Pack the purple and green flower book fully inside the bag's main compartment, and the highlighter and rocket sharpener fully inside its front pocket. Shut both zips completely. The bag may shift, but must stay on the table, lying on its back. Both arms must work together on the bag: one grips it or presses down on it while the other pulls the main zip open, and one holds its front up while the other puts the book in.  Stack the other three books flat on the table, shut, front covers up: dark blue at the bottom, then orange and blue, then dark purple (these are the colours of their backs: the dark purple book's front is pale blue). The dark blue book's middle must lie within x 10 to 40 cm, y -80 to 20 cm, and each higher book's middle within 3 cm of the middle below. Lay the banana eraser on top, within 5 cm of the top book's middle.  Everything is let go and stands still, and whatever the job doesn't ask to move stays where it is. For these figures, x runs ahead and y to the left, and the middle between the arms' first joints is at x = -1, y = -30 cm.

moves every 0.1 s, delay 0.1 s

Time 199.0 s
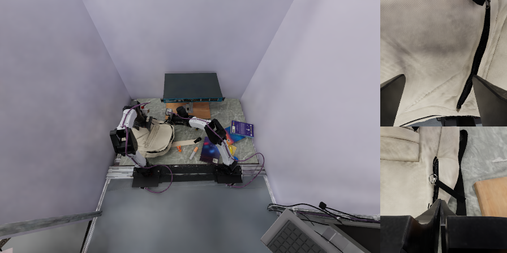C559 R454719392411541518515489598000 L412714369505599516599496490087

hold
R504497496495505504520
R508496491491510508520
R512493487487515511518
R512480486486518514500
R508461485487519517500
R505452485488519519500
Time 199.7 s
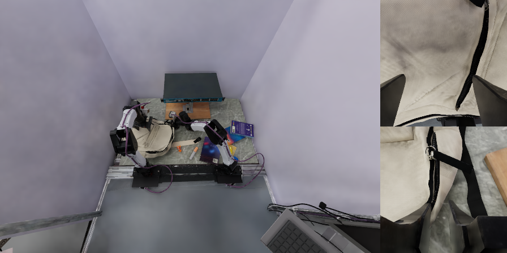C559 R460729389413542526530504595019 L412714369505599516599496490087

R502452486488519520500
R501456486488518520500
R499461488486516520517
R499463490484515520517
R497463494483513521512
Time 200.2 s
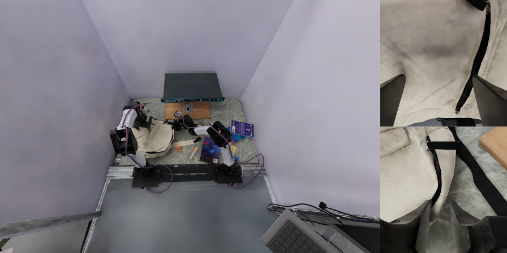C559 R465725385416536540551526582029 L412714369505599516599496490087

R494463495482510522500
R493463497481508522500
R493464500480507522500
R494466502480506522500
R495469502480506522500
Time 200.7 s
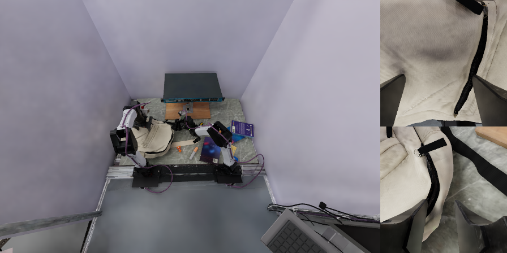C559 R466723385417533545556553564035 L412714369505599516599496490087

R494472503479505521500
R495477503478505520500
R494483504477502519500
R493488507476500517500
R492493513475496514500
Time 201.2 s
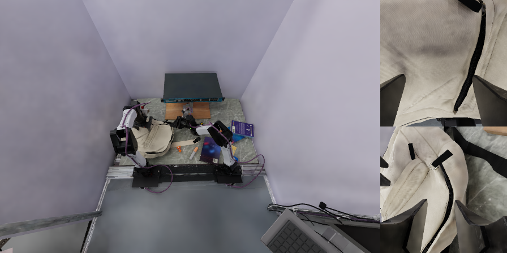C559 R465719385414528544546578542035 L412714369505599516599496490087

R491492519476494512500
R490491520476489511500
R490495516476486509500
R490500512476484506500
R493503507478484504500
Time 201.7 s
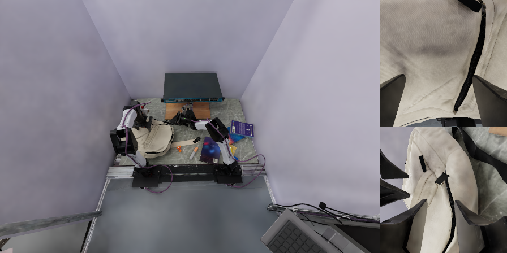C559 R461718394408525530532592522035 L412714369505599516599496490087

R494502504480486503500
R497499499486490502500
R498497500488491502500
R498497501489492502500
R497496506489492502500
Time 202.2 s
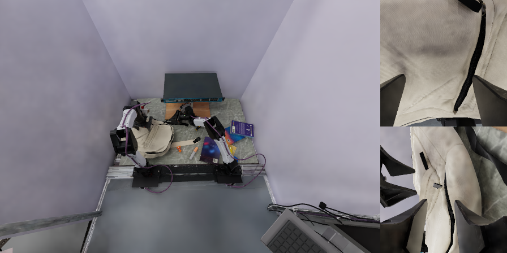C559 R459720396404525514526596508035 L412714369505599516599496490087

R498498508489492502500
R499499507488492501500
R500498503491494501500
R501497500493496500500
R502495498495498500500
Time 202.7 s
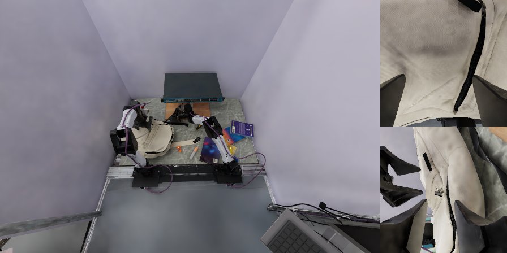C559 R457721399403523505523597500035 L412714369505599516599496490087

R501494500497498500500
R501494501
R501494501
R501495502
R502497502
